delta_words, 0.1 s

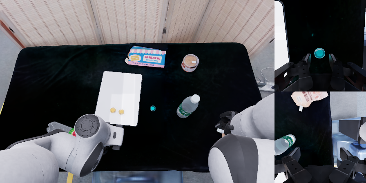R 253 554 66, 0 100 -3, -10 -3 -99, 85. L -147 806 102, 0 100 0, -10 0 -99, 41. Camera 857, -1 92 39, 100 1 0

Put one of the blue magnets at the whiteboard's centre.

L right 2 down 25 away 2 tipaway 0 open 1
